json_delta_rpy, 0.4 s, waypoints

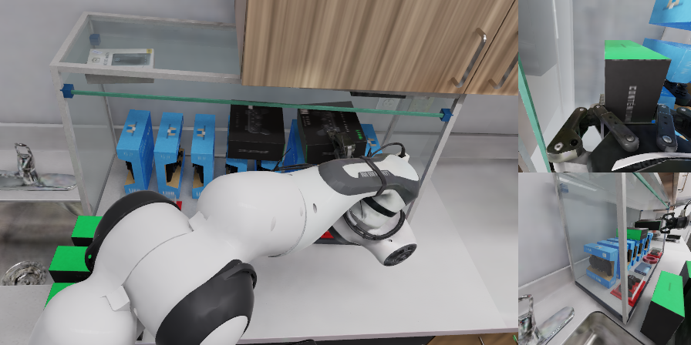R 586 -512 292, 99 13 -8, -6 -14 -99, 60. Camera -122 -204 923, 69 -14 -71, -10 -99 10

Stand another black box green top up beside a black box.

{"arm": {"position": {"x": -126.3, "y": 31.4, "z": 41.0}, "rotation": {"roll": -19.3, "pitch": 4.5, "yaw": 5.1}, "grip": 0.25}}
